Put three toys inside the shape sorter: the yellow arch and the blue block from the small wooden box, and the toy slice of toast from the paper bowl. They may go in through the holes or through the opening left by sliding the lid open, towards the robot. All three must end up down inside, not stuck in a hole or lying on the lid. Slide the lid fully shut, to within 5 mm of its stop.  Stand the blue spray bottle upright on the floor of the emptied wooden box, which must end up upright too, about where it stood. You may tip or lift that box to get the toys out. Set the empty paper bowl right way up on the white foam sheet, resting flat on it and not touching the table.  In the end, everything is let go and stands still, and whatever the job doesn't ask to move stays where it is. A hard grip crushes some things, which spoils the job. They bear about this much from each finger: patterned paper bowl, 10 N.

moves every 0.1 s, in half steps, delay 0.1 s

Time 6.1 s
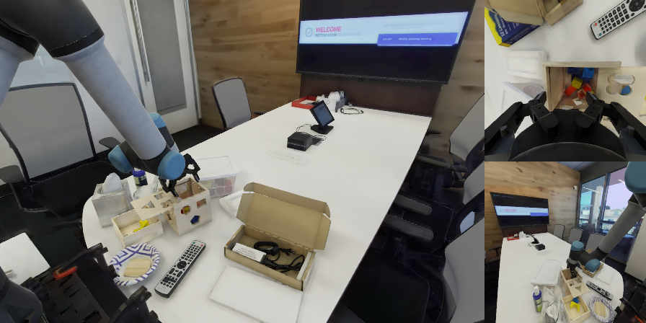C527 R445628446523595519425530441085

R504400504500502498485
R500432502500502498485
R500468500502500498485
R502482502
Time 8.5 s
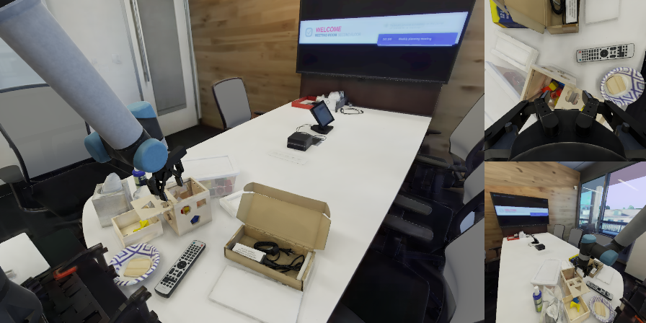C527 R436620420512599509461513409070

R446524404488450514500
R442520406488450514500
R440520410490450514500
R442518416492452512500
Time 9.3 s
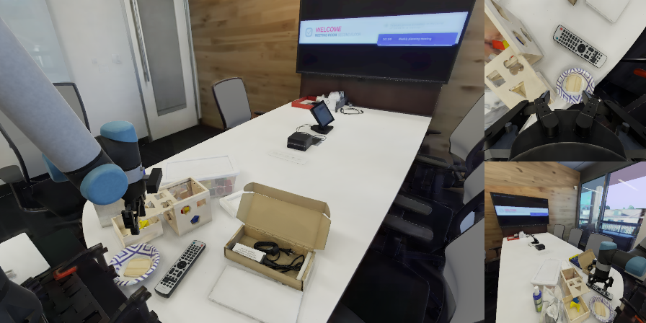C527 R417626390493600501516502401070

R468506464500480508500
R478506478500488504500
R488504488
R494502496
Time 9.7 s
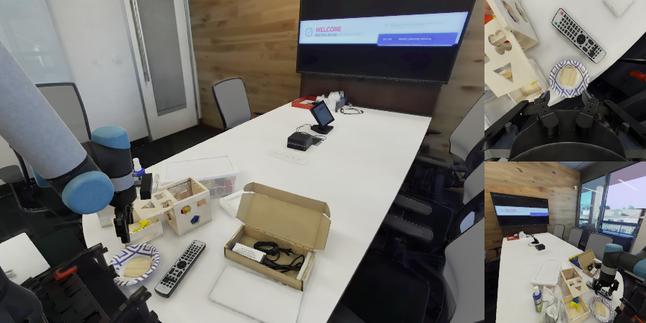C527 R413627386490600500525503403070

R496502496
R496502496
R496502496
R496502498
hold
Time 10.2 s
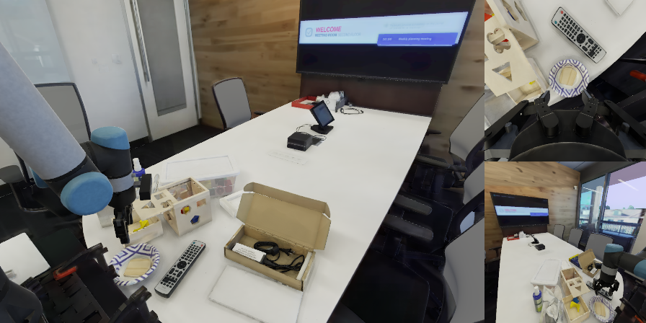C527 R413627386490600500525503403070

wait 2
R500510500500496502500
R504538504500488504500
R506572504502476506500
R506598502504470506500
R502604496504468506500
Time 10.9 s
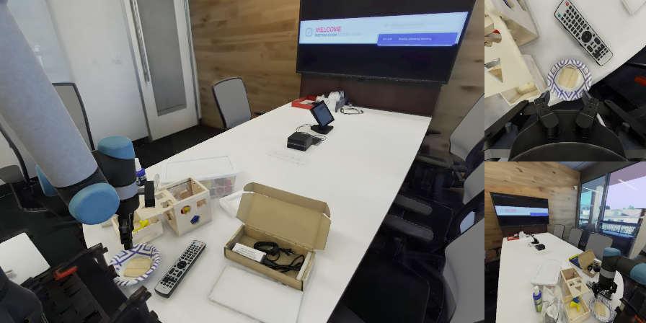C527 R413640386486599500539505408070

R498594494504472506500
R498566494502480504500
R500530498502490502500
R502508500
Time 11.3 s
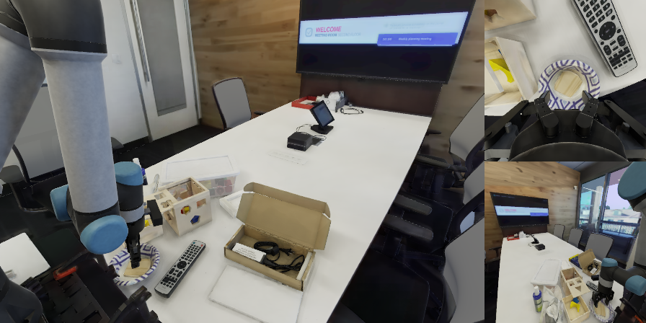C527 R413651385484599499549508413070

R504500502
hold
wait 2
R502512502
R502524500
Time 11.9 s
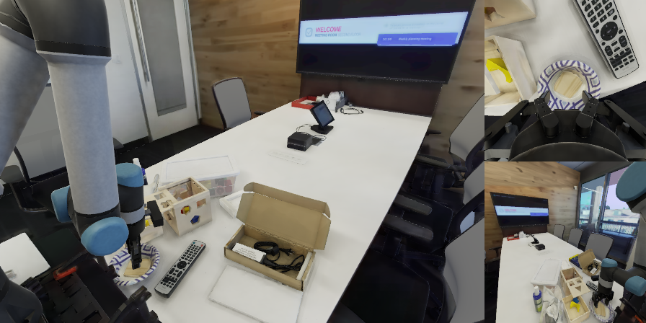C527 R413651385484599500550508414070

R500524500
R500524500
R500526502
R500524500
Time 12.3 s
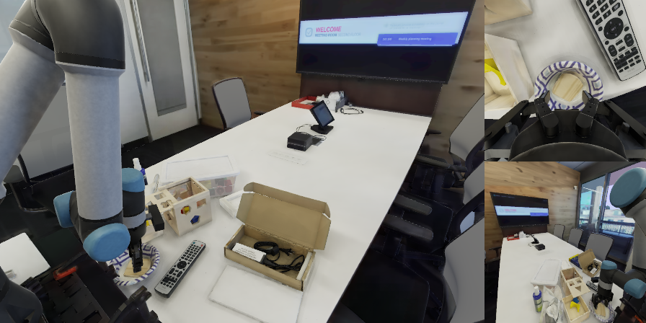C527 R413656385484599500550508413070

R500514500
R500508502
R502506502
R502504502
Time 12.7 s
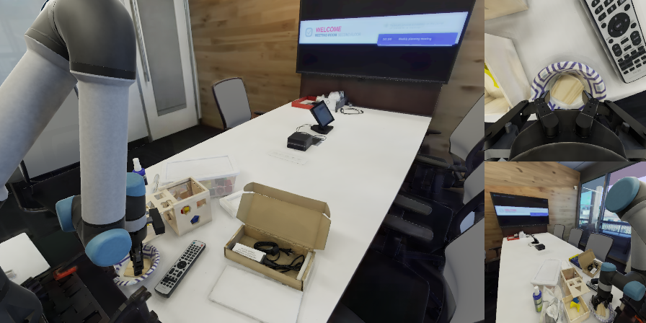C527 R413658385484599500550508413070

R500502500498514498500
R500502500496530498500
R500504500494540500500
R500504500494540502500
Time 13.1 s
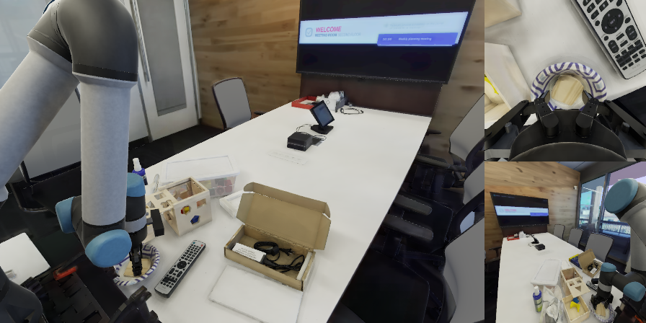C527 R413658385485599500536506407070

R498504500492540500500
R498502500492540500500
R498502500494540500500
R500502500494540500500
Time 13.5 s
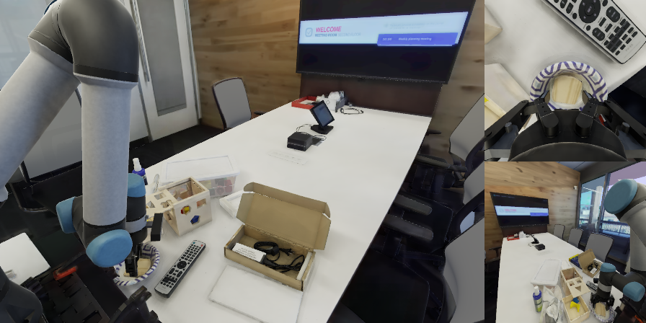C527 R413659385484599500511502401070

R500502500496526500500
R500502500498510500500
R500506500
R500508500
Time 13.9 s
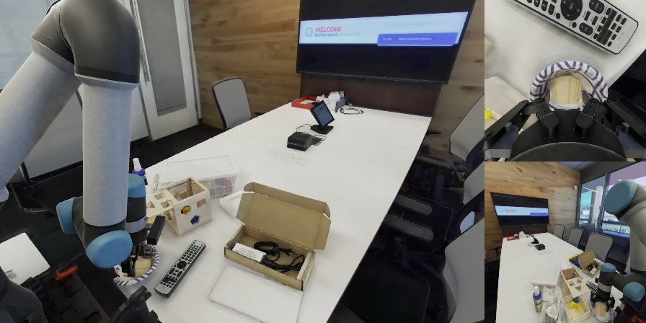C527 R413659385485599500500500400070

R498510500
R500508500
R500506500
hold
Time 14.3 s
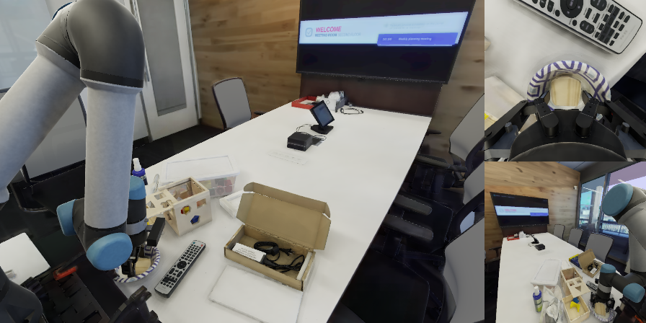C527 R413660385484599500500500400070

R500502502500500500480
R500502502500500500480
R500500500500500500481
R500494498500500500490
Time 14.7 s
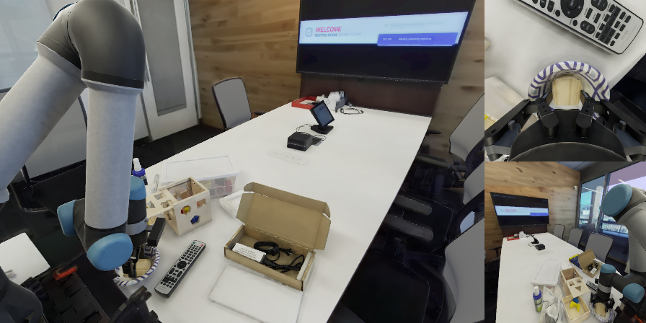C527 R413660385485599500500500400058

R500496498500500500492
R500496498500500500492
R500494500500500500492
R500496500
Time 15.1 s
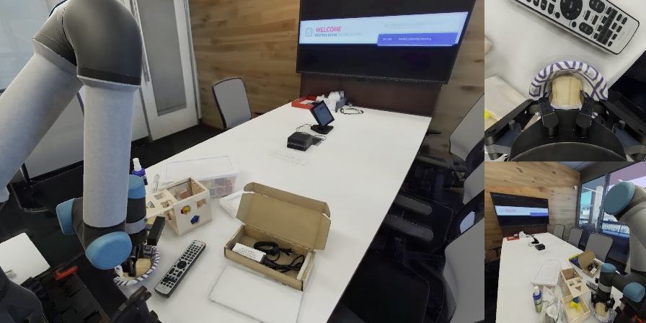C527 R413659385485599500500500400058

R500492500
R500488500
R500490500502486500490
R498494498504470500490
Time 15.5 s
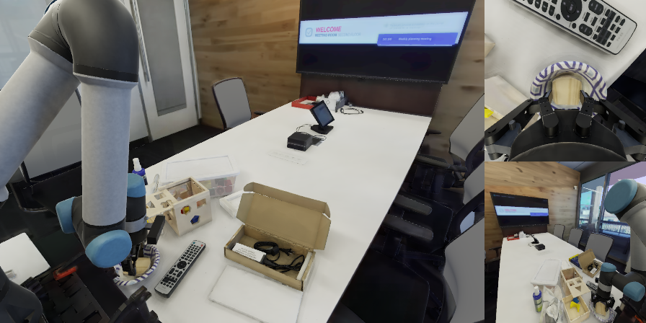C527 R413658385485599500505501400058

R498496498506460500490
R498496500506460500490
R500496500506460500490
R498496500506460500490
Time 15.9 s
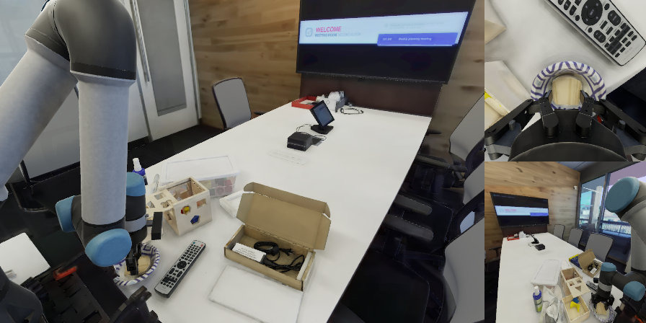C527 R413658385484599500531505405058

R500494500506460500490
R500494500506460500490
R500496498504474500490
R500498500502490500490
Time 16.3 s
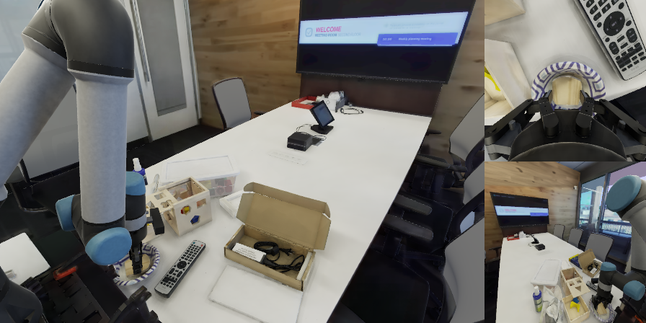C527 R413657385484599500550508413058

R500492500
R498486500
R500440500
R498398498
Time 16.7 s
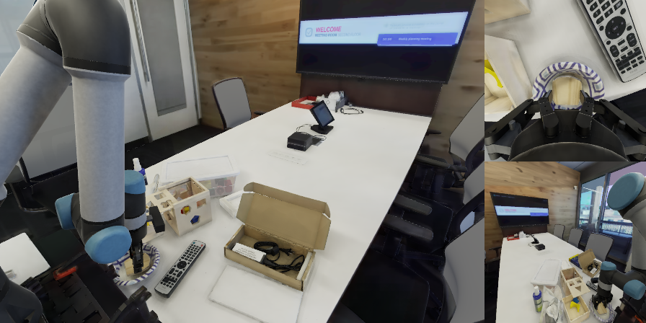C527 R413651385484599499549508413052

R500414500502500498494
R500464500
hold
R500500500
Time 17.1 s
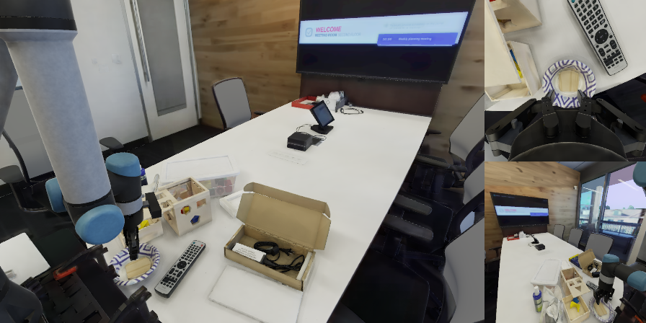C527 R413644385485599500549508413050

hold
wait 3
R500512498500500496520
R500524498500500490520
R498534496500498486520
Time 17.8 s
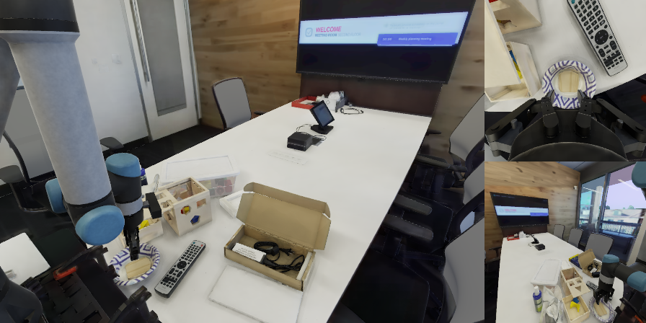C527 R414645385488599501549507413062

R496528496498498488508
R496526494498498490500
R498528496498500490500
R498532496500500488500
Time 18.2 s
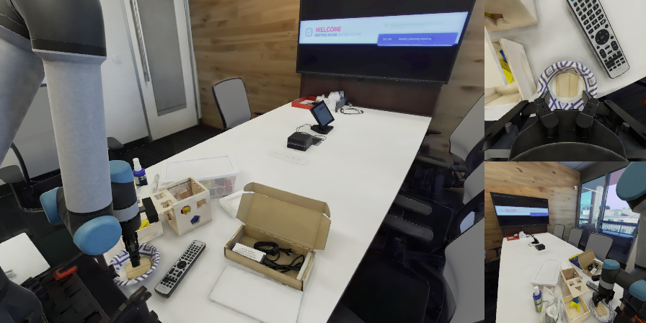C527 R413651384495600500551502414070

R498528496500500488500
R498528498500500494500
R498530498
R498534500
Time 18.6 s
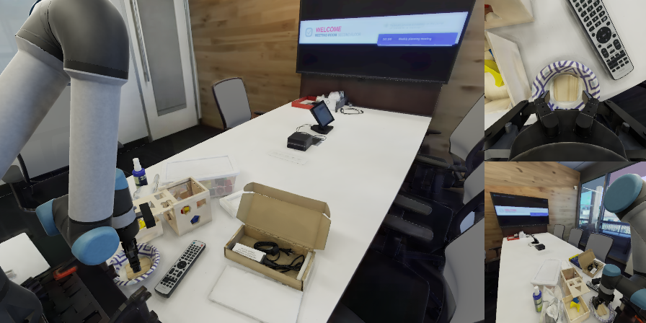C527 R413656384500600500550500414070

R500522500
R500516500
R500514500
R500514500
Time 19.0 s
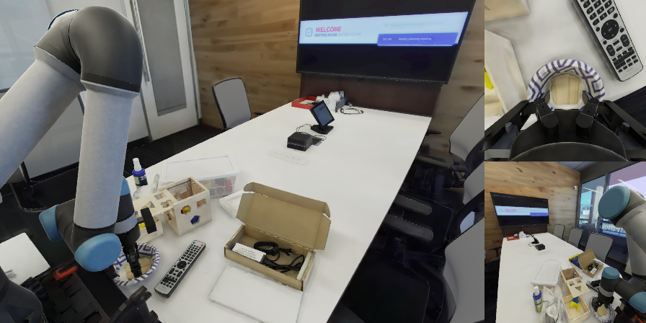C527 R413660384499600500550500414070

R502512502
R502506502
hold
hold
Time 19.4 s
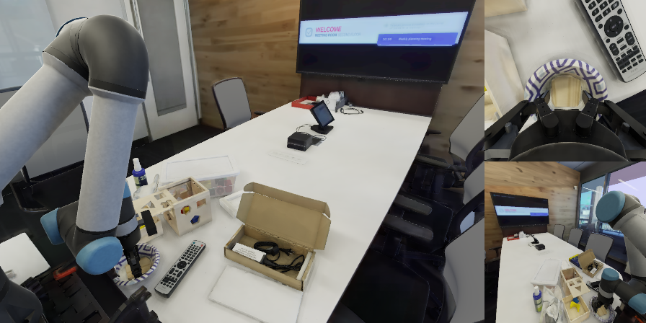C527 R413661384499600500550500414070

hold
R500500500500500498480
R500500500500500498480
R500498500500500500481
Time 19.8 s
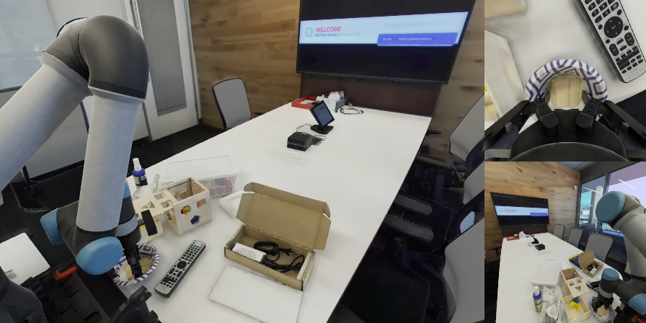C527 R413661384500600500550500414058

R500498500500500500492
R498498500500500500492
R500498500500500500492
R498496500
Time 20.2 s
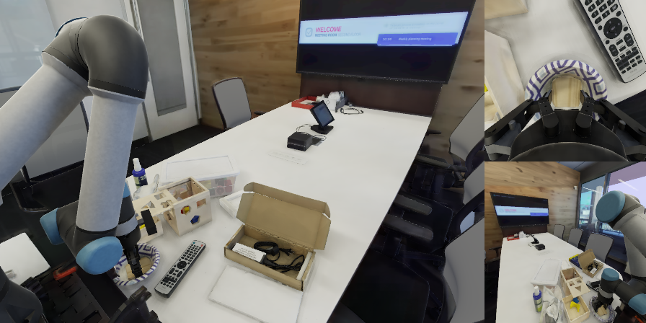C527 R413661384500600500550500414058

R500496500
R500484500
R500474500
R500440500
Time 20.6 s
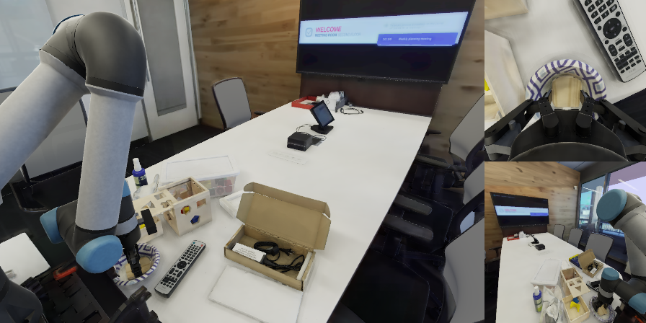C527 R413659384500600500550500414058

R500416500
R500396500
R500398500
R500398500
